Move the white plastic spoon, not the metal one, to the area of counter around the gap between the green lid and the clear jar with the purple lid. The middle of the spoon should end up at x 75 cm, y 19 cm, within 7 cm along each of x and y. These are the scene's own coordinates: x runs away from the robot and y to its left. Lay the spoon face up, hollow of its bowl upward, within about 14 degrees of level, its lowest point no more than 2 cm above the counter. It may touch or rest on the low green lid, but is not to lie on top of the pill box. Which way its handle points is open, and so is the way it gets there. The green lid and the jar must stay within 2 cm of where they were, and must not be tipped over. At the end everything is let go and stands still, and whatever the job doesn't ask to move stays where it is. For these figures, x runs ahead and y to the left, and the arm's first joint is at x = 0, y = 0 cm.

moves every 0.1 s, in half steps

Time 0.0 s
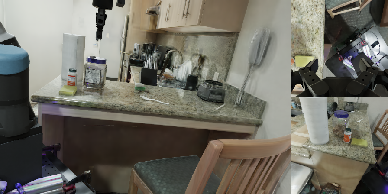C516 R460509459497600498521499402085

R507500505
R527502519500504500500
R555508541500508500500
R582518564500514500500
R604532585501516498500
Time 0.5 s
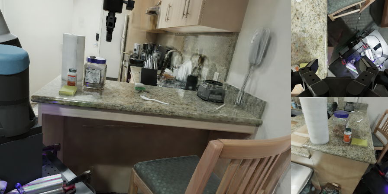C516 R471511468498600499515499401085

R620548605501518498500
R632568618501520498500
R635590627500522500500
R632614630500524500500
R621632631500524500500
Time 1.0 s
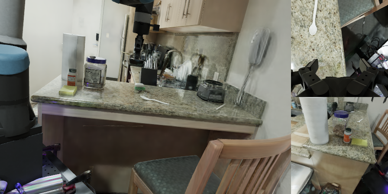C516 R502529495499600500498500400085

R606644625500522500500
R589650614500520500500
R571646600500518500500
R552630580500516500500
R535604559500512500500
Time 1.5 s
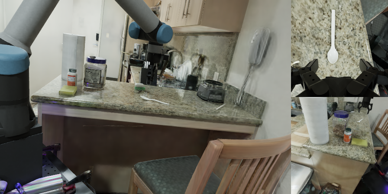C516 R520560519500600500483500401085

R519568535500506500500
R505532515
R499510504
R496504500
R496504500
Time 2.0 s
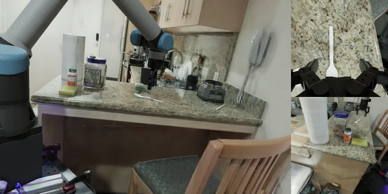C516 R522566522500600500481500402085

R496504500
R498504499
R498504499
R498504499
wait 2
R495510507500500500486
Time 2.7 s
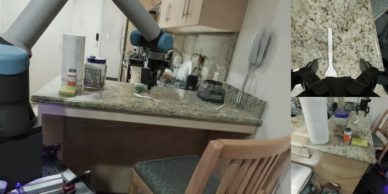C516 R522566522500600500481500402085

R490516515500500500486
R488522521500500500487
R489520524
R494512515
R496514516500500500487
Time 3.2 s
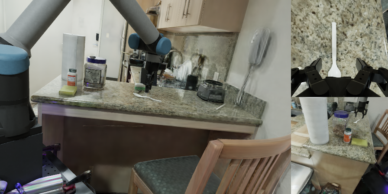C516 R519570526500600500481500402071

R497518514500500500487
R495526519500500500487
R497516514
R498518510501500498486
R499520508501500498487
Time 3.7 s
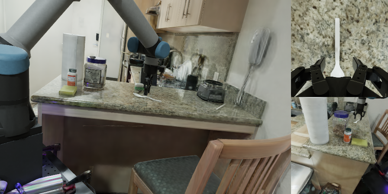C516 R518575528500600500481500402051

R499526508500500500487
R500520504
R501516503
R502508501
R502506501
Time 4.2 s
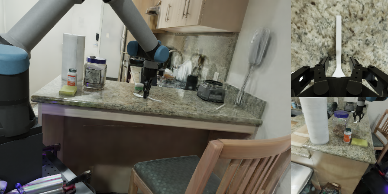C516 R518579529500600500481500402044

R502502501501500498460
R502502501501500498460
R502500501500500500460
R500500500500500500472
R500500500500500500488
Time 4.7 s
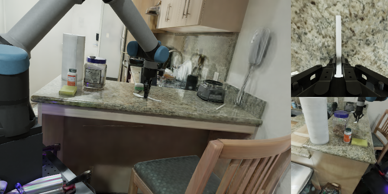C516 R518580529500600500481500402009

R503500499500500500491
R501500498500500500491
R500500500500500500491
hold
hold
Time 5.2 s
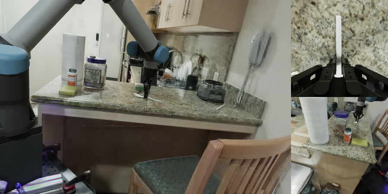C516 R518580529500600500481500402009

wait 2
R500472500
R500446500
R491406512
R484384526
R486414525
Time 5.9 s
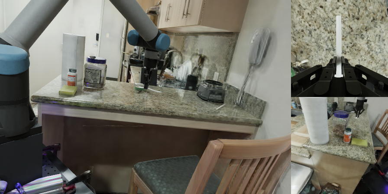C516 R516565531499600499481499402009

R495458513
R501492503
R501494503
R501494503
R501492503
R499494502
R500496500
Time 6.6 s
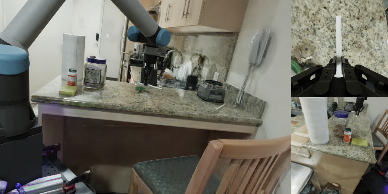C516 R515562532500600500481500402009

hold
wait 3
R494500510500494500491
R478502539500478500491
R455506577500454500491
R432510609500434500491
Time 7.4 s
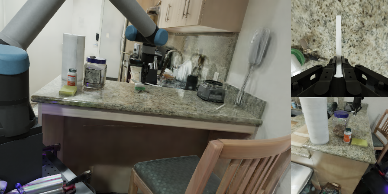C516 R510561541500600500499500400009

R409514630500420500491
R393516637499414502491
R387520632497414501491
R391520614497422501491
R405518590500436500491
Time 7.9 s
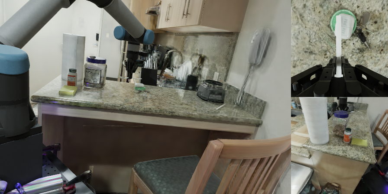C516 R487564570500600500559500420009

R435514556500458500491
R469510524500482500491
R493508508
R499508502
R499508502
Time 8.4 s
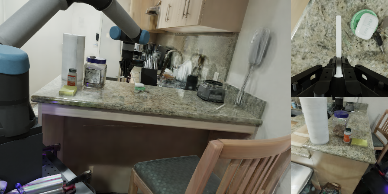C516 R481564575501600501569500428009

R500508500
R500508500
R500506500
hold
hold
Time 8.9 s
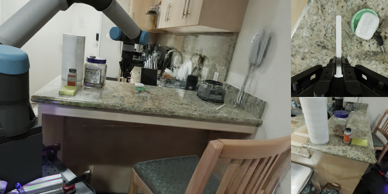C516 R481565575500600500569500428009

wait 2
R500512500
R500524500
R500530500
R498532499
R499532497
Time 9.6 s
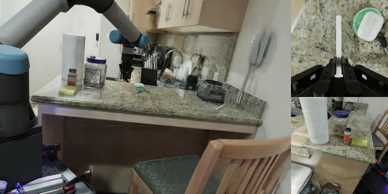C516 R481570575500600500569500428009

R499532497
R499534497
R499536497
R497534497
R497526497
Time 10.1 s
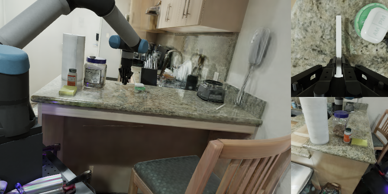C516 R481576575500600501569500428009

R497522497
R499516497
R499512497
R499506497499500502520
R499504497499500502520
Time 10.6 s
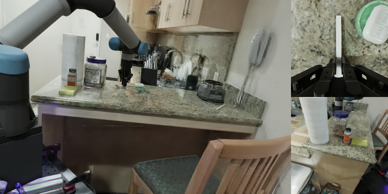C516 R481579575500600500569500428014

R499504497499500502520
R501502498498500499510
hold
hold
hold
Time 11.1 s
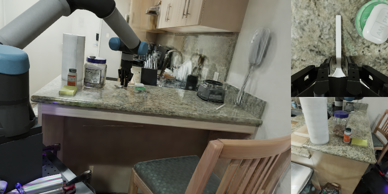C516 R481579575500600500569500428029

hold
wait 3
R500480500500500500513
R500460500500500500513
R495422496502500501538
R490398492503500499526
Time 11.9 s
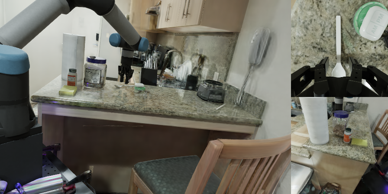C516 R480571574499600499569500428049

R478386481503500499540
R468392471501500498529
R476430478500500500517
R489466489
R498494499
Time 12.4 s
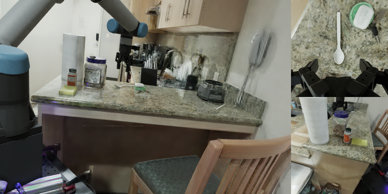C516 R476556570500600499569500428085

R498496499
R500494500
R500494500
R500496500
hold
hold
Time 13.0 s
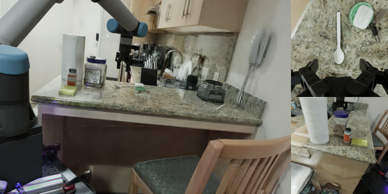C516 R476556570500600500569500428085

hold
hold
hold
hold
hold
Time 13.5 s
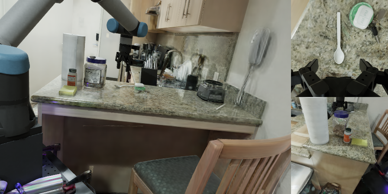C516 R476555570500600500569500428085

hold
hold
hold
hold
hold
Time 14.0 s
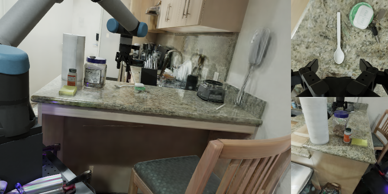C516 R476555570500600500569500428085

done
